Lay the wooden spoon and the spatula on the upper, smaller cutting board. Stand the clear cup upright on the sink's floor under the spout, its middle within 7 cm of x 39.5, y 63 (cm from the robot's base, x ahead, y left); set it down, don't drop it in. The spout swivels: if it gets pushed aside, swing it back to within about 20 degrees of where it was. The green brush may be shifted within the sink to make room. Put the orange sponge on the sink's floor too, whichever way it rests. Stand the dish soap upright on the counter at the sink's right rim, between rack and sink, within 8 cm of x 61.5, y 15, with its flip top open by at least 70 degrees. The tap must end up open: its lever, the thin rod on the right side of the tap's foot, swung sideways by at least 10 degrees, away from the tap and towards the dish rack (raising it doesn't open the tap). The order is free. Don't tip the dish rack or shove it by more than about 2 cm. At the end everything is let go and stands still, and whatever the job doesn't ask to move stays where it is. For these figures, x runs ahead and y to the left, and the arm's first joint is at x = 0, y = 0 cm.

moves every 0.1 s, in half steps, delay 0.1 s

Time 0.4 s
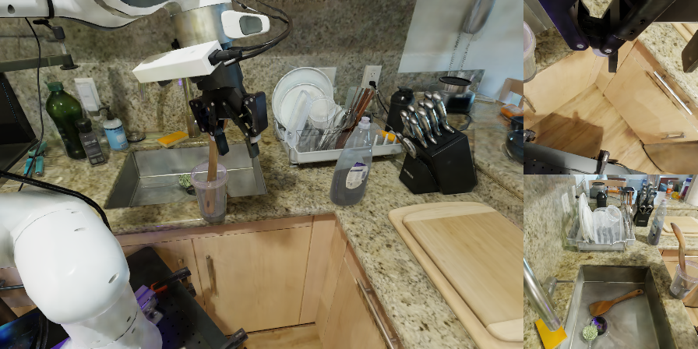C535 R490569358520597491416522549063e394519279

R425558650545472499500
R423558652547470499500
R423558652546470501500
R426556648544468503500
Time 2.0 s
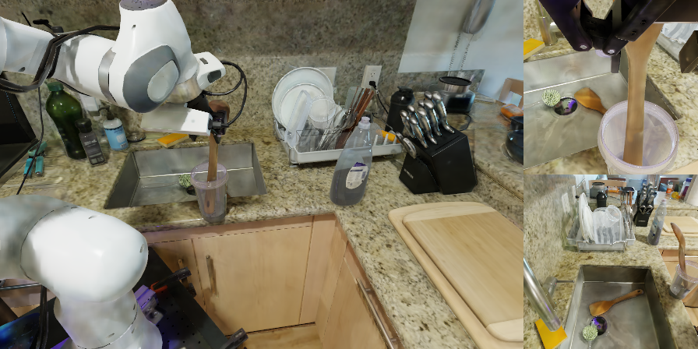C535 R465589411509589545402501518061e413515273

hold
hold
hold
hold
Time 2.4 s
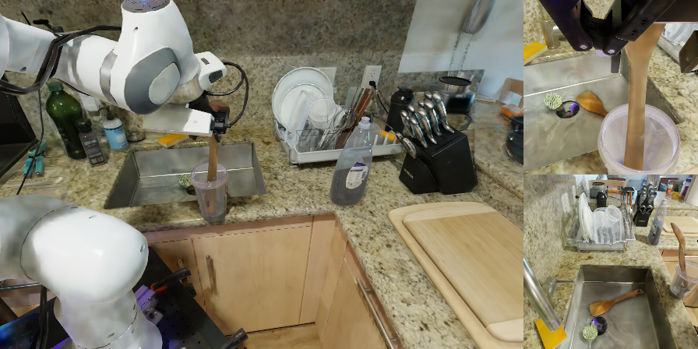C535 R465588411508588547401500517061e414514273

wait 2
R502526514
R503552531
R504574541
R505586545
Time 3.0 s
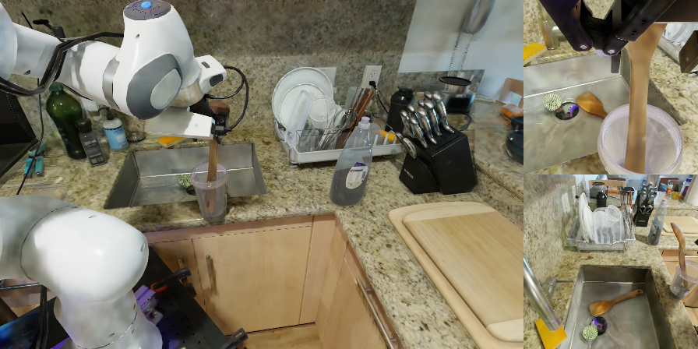C535 R465593414508587548401500517061e416512277

R505578543
R506566537
R506542527
R505522517
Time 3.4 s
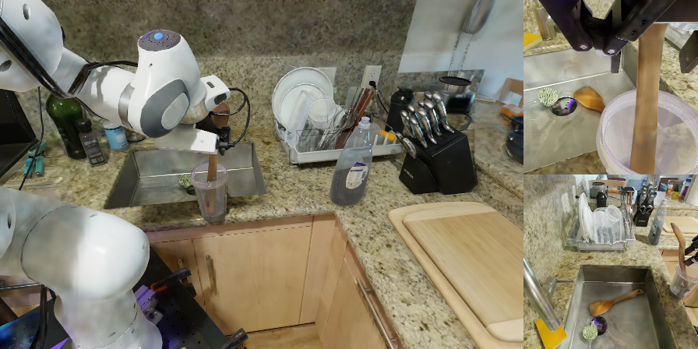C535 R465603419508588547401500517061e420506286

R502504511
R501494508
R501490508
R501490508
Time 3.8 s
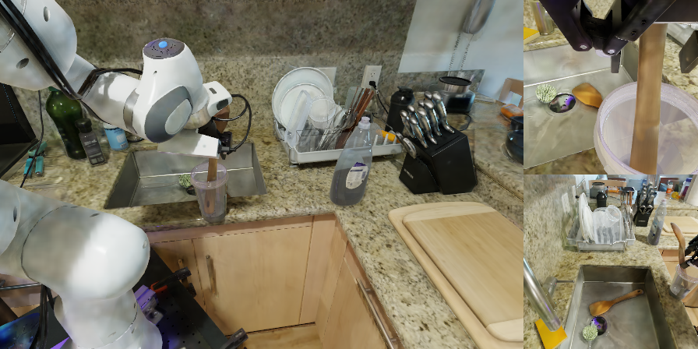C535 R466606419508588546401500517061e422505290

R501492506
R500496502
hold
hold
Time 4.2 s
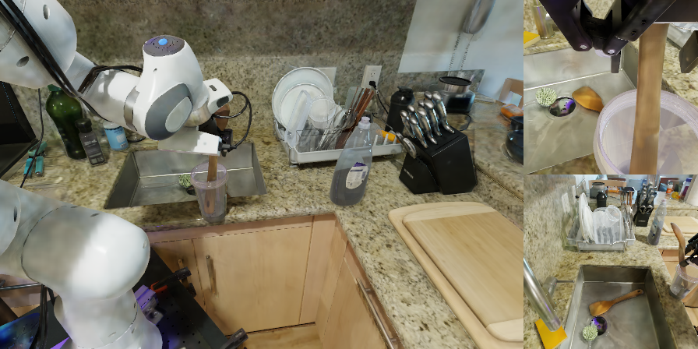C535 R466604421508588547401500517061e422505290

hold
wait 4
R498500500498502500460
R500498500498502500460
R500498500500502500460
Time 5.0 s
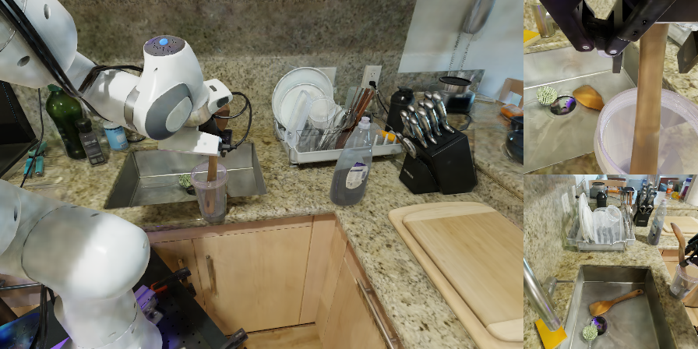C535 R466605420508588546401500517053e422505290

R500498500500502500460
R500500500500502500462
R500500498500502500471
R500500498500502500472
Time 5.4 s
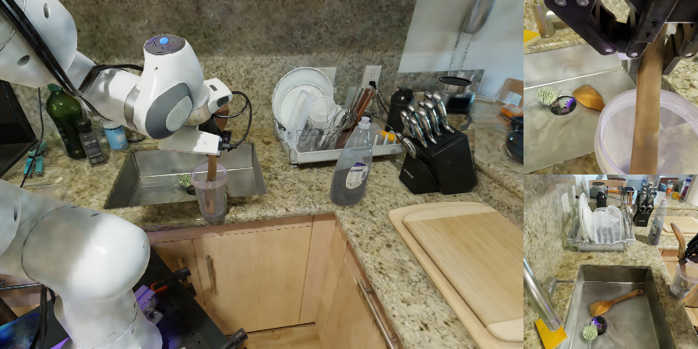C535 R466604420508588546401500517027e422505290

R500472502498502500472
R501444506
R504392511496502501490
R508350515496502499490
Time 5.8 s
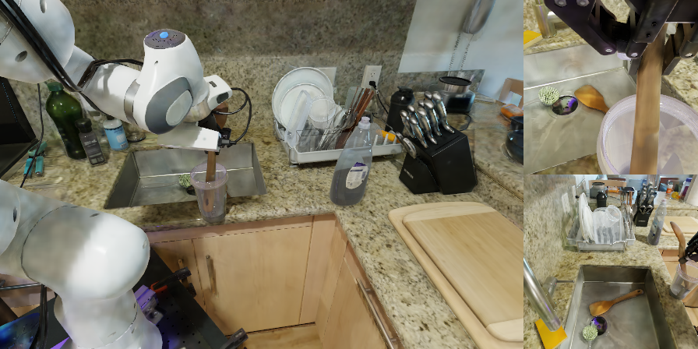C535 R465601421507589545401499516027e421505289

R510324514494502499490
R512316514494502497490
R521340507492508497490
R532368503490512496490
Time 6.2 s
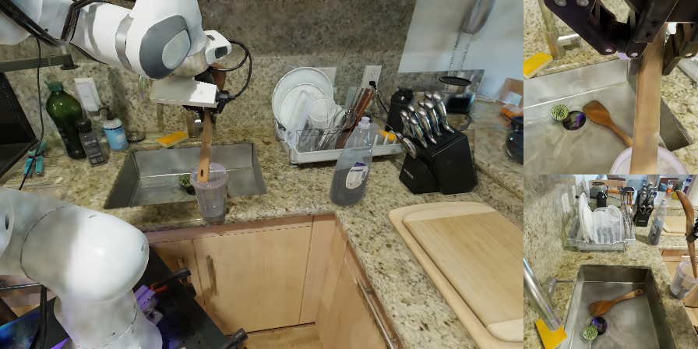C535 R464574424504590543401497515027e418507285

R575406486484530499490
R614432472480548501490
R653460458475566506490
R676480451472578510490
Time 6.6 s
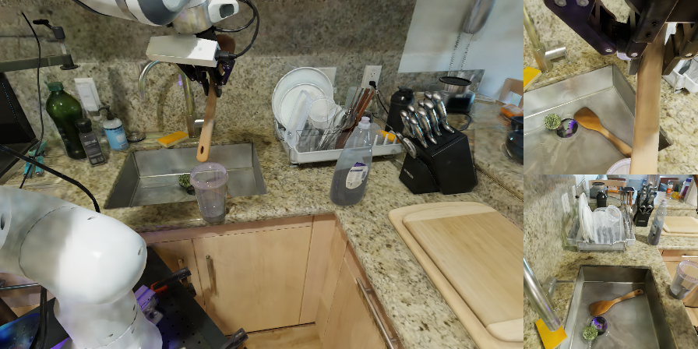C535 R475561420509593536406496533027e417506289

R685498447473584514490
R689508445475586516490
R691520444477586519490
R692526440478586521490
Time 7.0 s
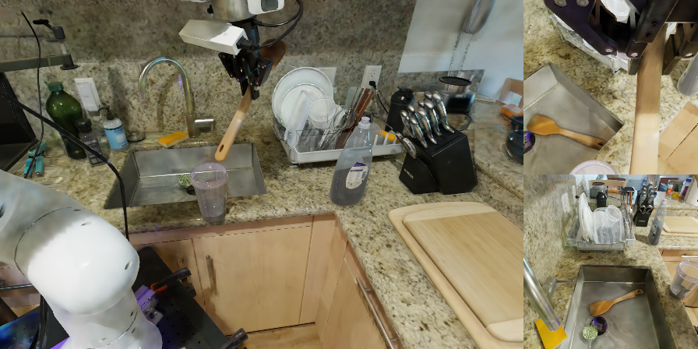C535 R499561411511597521427494568027e420502302

R690534439482586521490
R688540437484584522490
R684548436486582522490
R680552438490580523490
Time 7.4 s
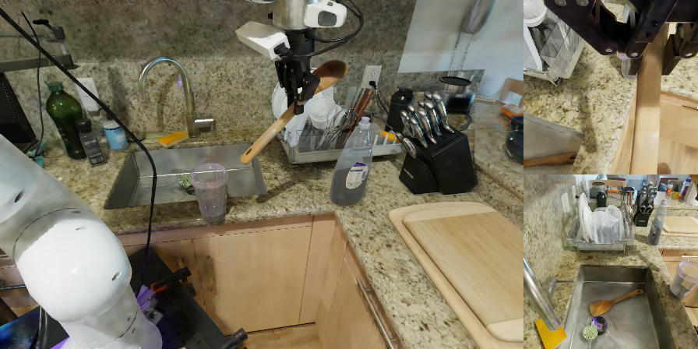C535 R522567402506599512457492590027e429500314

R678558439494580523490
R673562443498580526490
R671566442500578526490
R671570444502576525490
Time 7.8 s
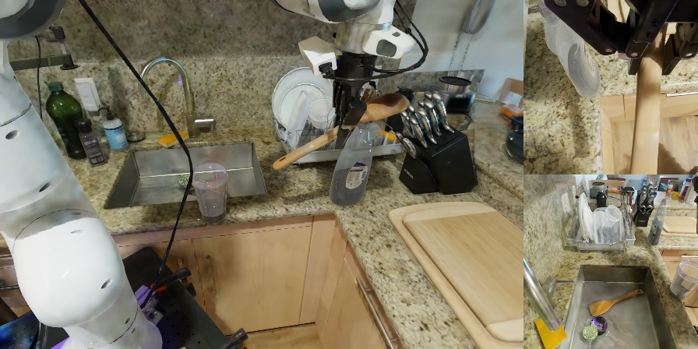C535 R546576392497600509496491599027e444501325

R673572445504578523490
R673574445506578523490
R673576445508580524490
R673576443511580522490
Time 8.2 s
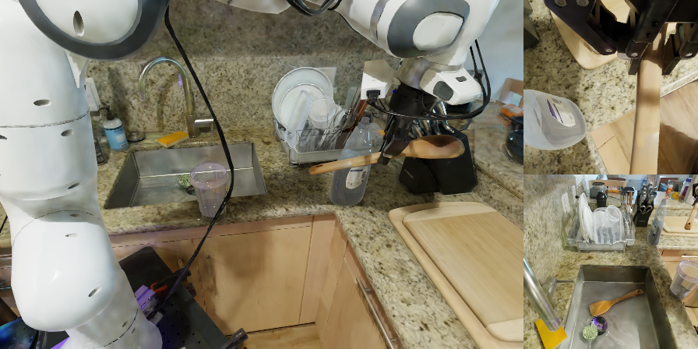C535 R572589382489598518539488591027e465510334

R673578443513582520490
R673578443513584520490
R667578446515586519490
R664578447518586517490
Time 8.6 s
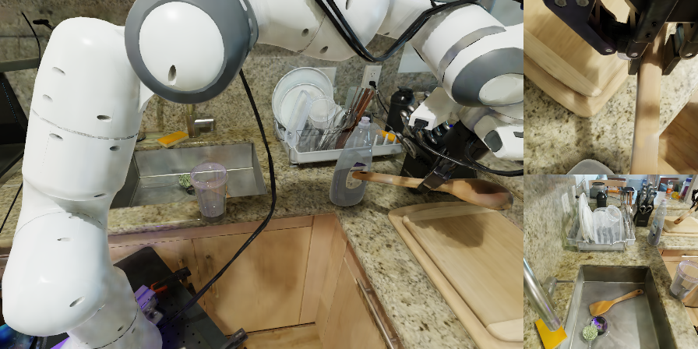C535 R595601373489594532574486566027e484523335

R656578450518586513490
R654576452521588509490
R649576455519586505490
R642578458520584503490
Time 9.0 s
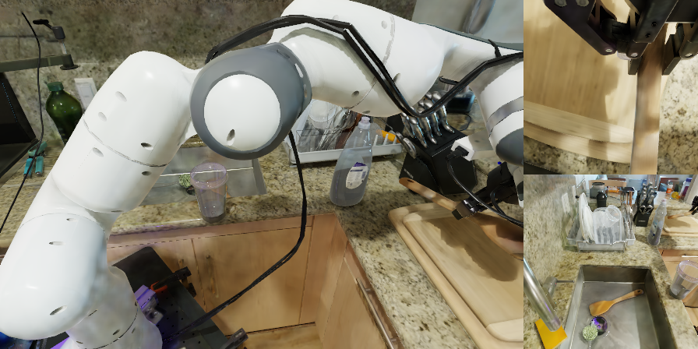C535 R612611367496589545593487534027e496535333

R623572465516572501490
R606566470512562498490
R587562477511550498490
R574558481509542497490
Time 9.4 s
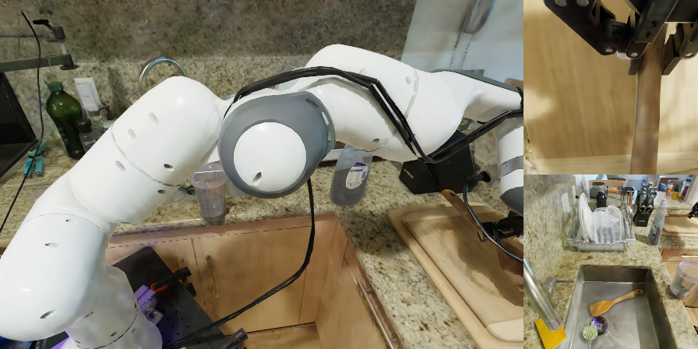C535 R627623362510585552599487501027e502545330

R557562485507532497490
R545568485503524496490
R534562487501516496490
R526554488498512498490
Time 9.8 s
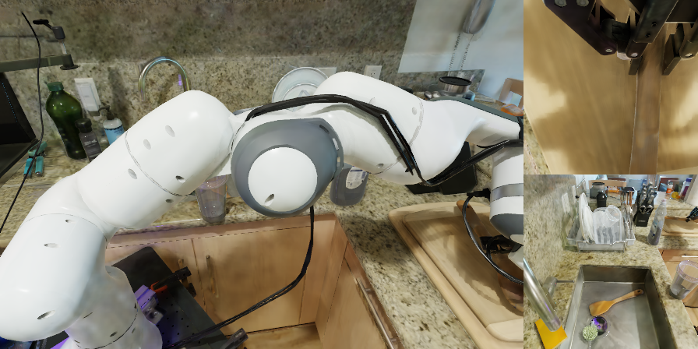C535 R633633361517583553599488488027e505551330

R524532490499510496490
R522514489499508496490
R522500489499508496490
R520496489499508496490
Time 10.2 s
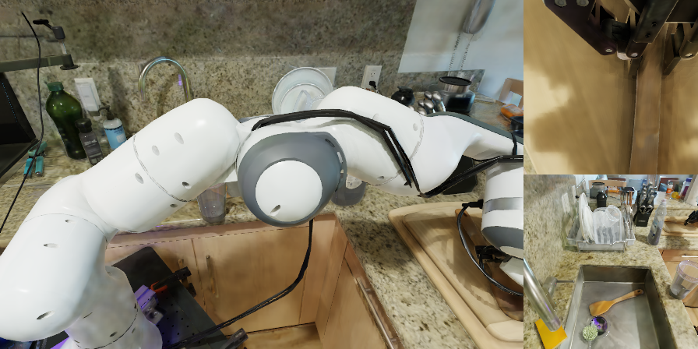C535 R633639361517583553598488486027e506554330

R520496489499508496490
R518498489499508496490
R514500490498506498490
R509500493
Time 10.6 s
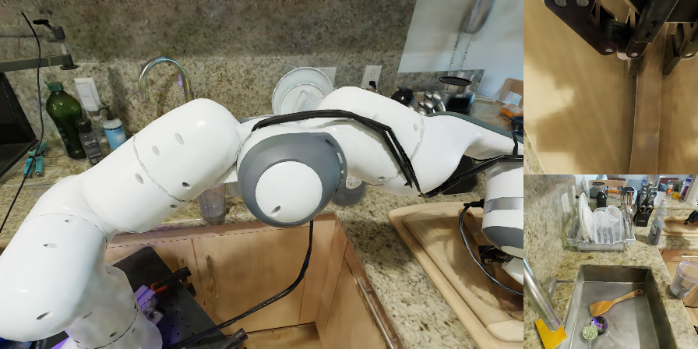C535 R635638360520583552598486484027e506554330

R507502497
hold
hold
hold
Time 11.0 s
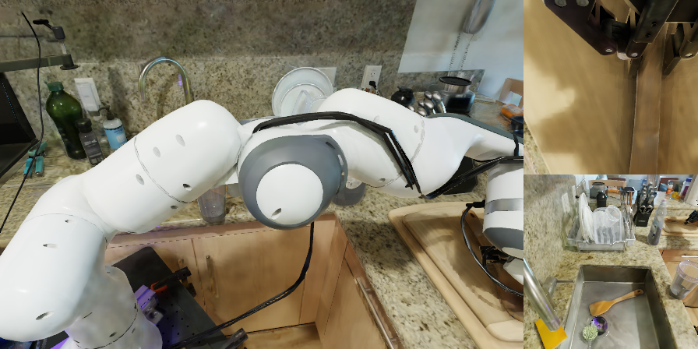C535 R636638359521583552598486483027e506554329

hold
hold
hold
R496500499500500500540
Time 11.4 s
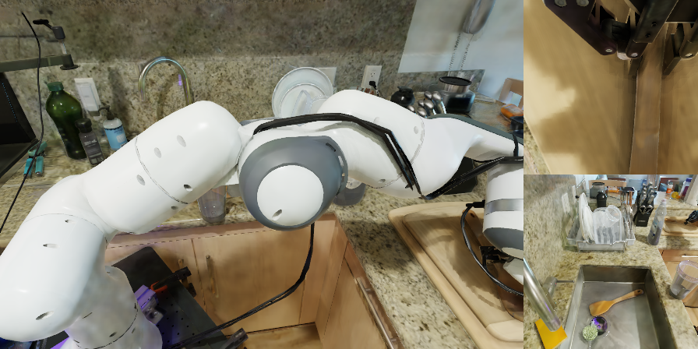C535 R636638360521583552598486483027e506555330

R496500499500500500540
R496500499500500500540
R496498499500500500540
R493472493500500500539
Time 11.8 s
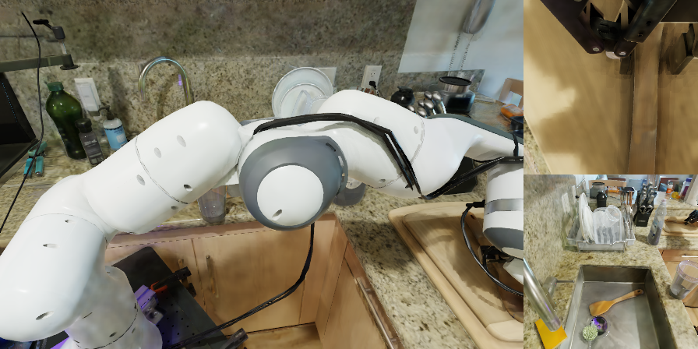C535 R636638360521583552598486483049e506555329

R490444484500500500529
R465420488498488502520
R438404494495478503510
R382416517491454507500
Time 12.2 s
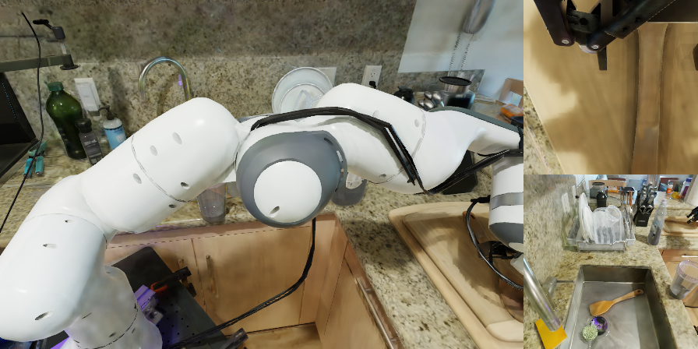C535 R637632358522583551597484484083e505552329

R336432536489432506500
R303460555485416506500
R285478565485410504500
R276490569486406502500
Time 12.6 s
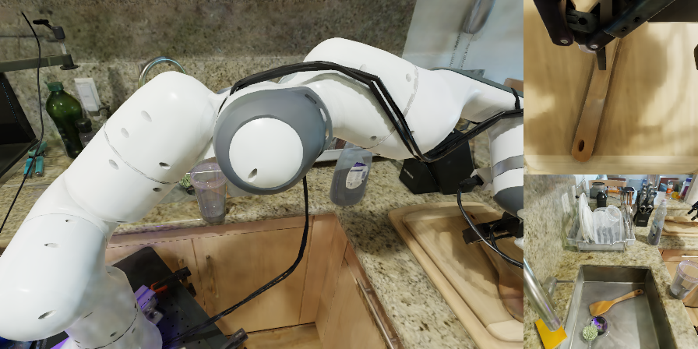C535 R621623364506587550598485514083e499540330

R273496567486406500500
R273496563486406498500
R276496559486406496500
R278498560489406494500
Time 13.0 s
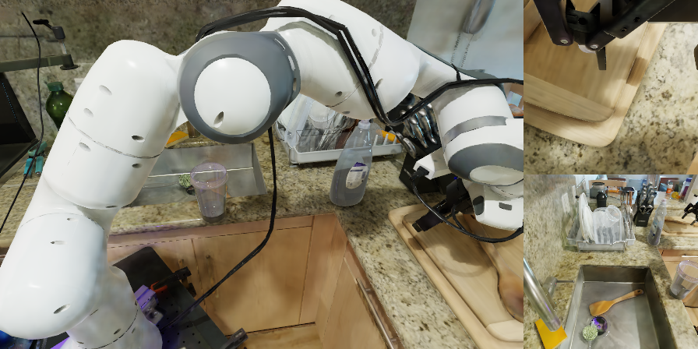C535 R594623376487591540581487557083e489528336

R282500560491406494500
R290504561491408491500
R297510563492408489500
R307516566494410485500
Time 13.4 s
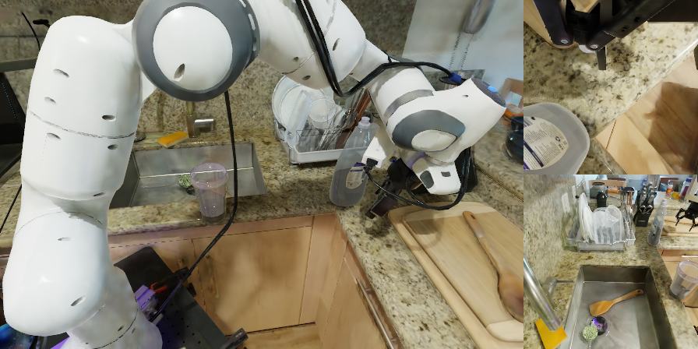C535 R566624389474593525547490587083e477518339

R313520567496410485500
R319524568499410484500
R325528569499412484500
R333532570501412484500
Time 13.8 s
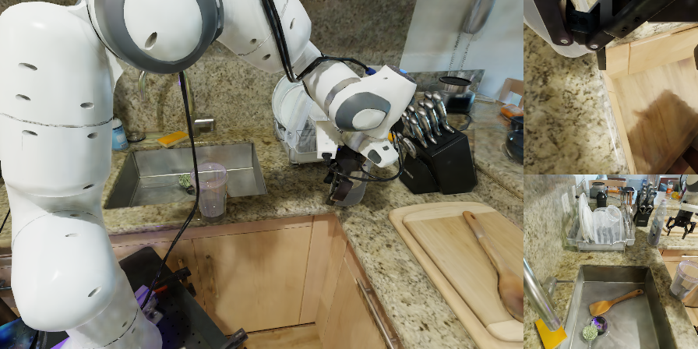C535 R540627404473596510505491599083e465512342

R338534573501414484500
R344536574503414484500
R350538577505414485500
R354540578506414485500
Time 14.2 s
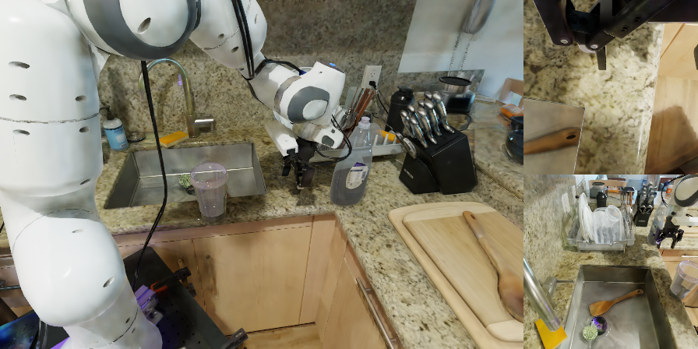C535 R516632420479598500463492592083e457509345

R358542578506414487500
R360544579508414487500
R365546582508414487500
R369552586508416489500
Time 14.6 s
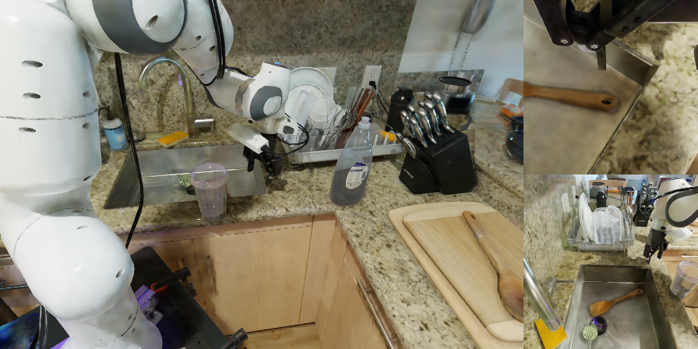C535 R493637436487599496428493569083e452509350

R370556589508416489500
R372560593509416491500
R375562597511414494500
R378562604511414496500
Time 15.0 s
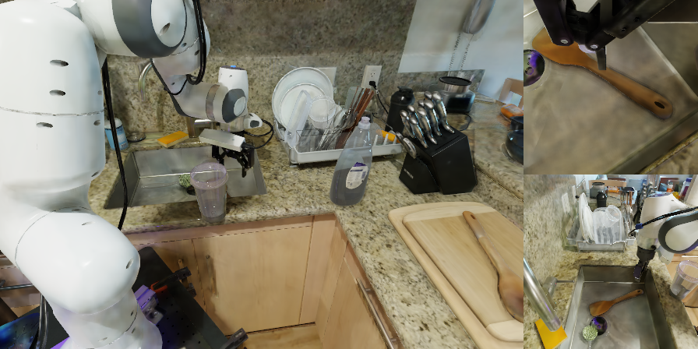C535 R471644451494600498406495534083e449512357

R381562609511416496500
R381564612511416496500
R380566614512416498500
R378568616512416500500
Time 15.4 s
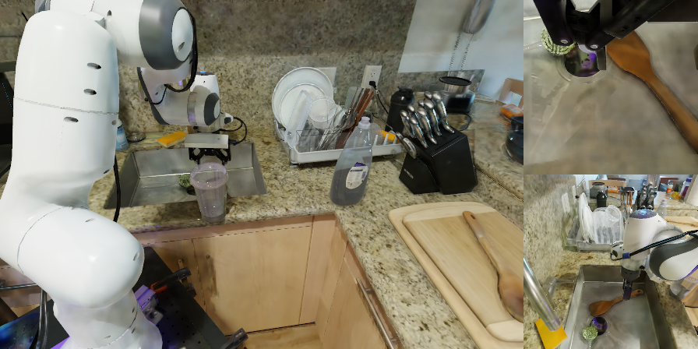C535 R450650467497600504400497493083e447519367

R380570618512416500500
R384570617512418502500
R388570616512422502500
R407564601510432504500
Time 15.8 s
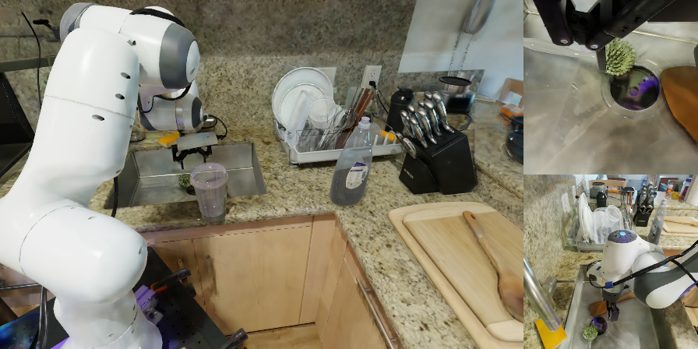C535 R429657483493599509411498455083e446529378

R425558587508442501500
R454546561504458501500
R475536543502468498500
R493526521498478498500
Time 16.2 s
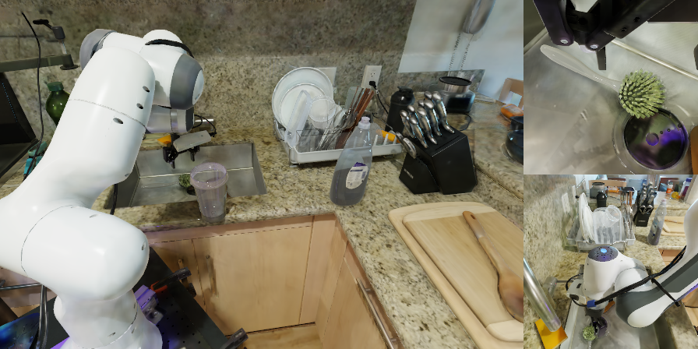C535 R416663495488599513425500434083e445540386

R503520507496486497500
R509516497495490495500
R508514491495490495500
R508514489493490495500
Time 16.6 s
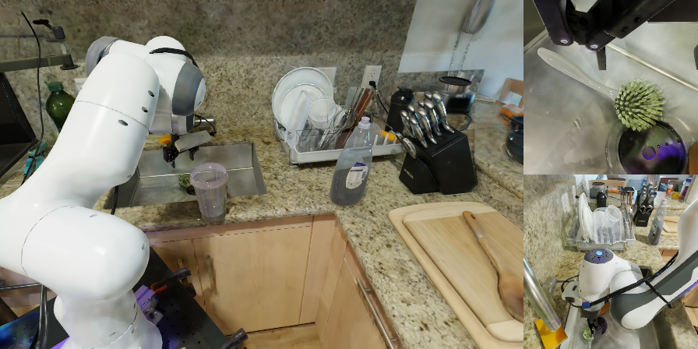C535 R415664499487598514428500431083e445543388

R508514487493490495500
R506512491495494495500
R505510495
R505506497
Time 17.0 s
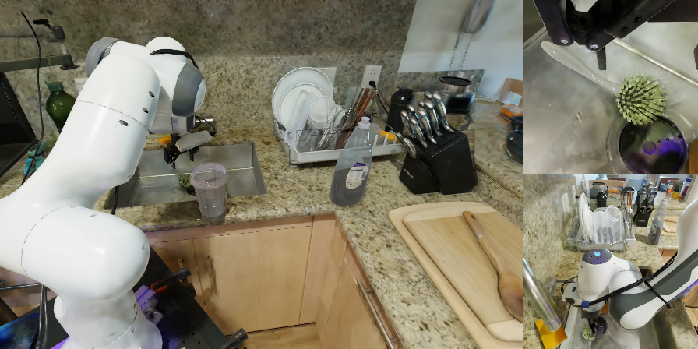C535 R415666497488599511430499429083e445544389

R504504499
R504500501
hold
hold
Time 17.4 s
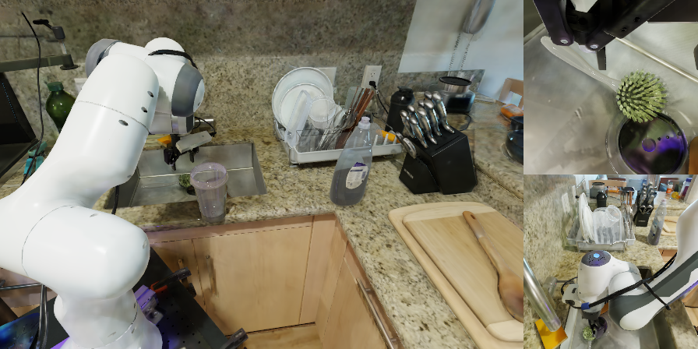C535 R416666497489599511430500428083e444544389

hold
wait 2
R500532498500492502500
R500566500500482502500
R500592502500480502500
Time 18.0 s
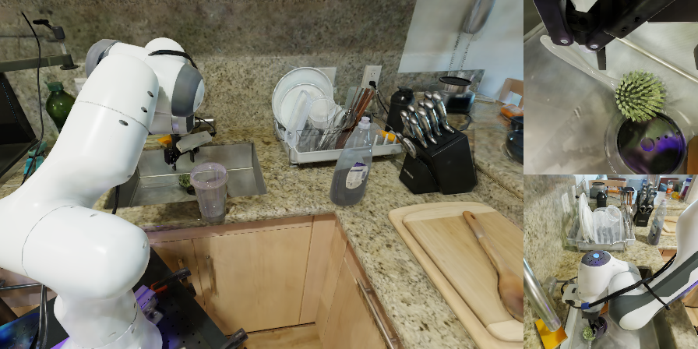C535 R416667497489599510432500427083e444545389

R499606506502482502500
R498598514504488503500
R495584519506492503500
R495552521508496503500
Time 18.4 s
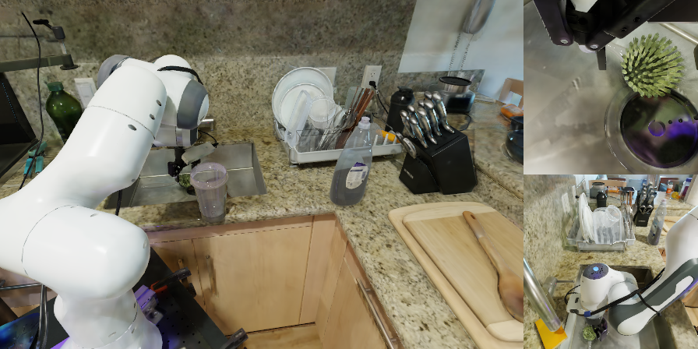C535 R417683495488599506438498421083e445554393

R495526521508498501500
R495508521508500501500
R495498519508500501500
R495498515508500501500
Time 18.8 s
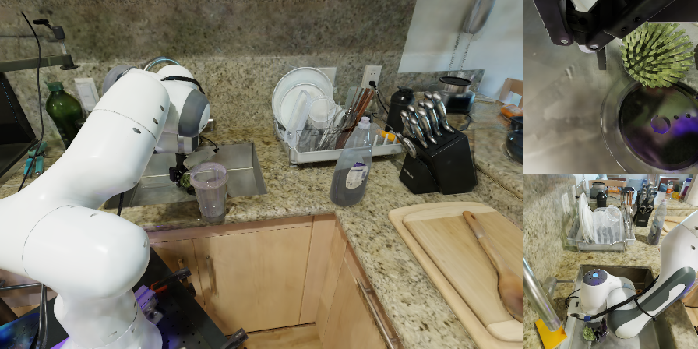C535 R416686496488599507439498421083e445558394

R496500514506500501500
R499502508
R499504506
R500504502
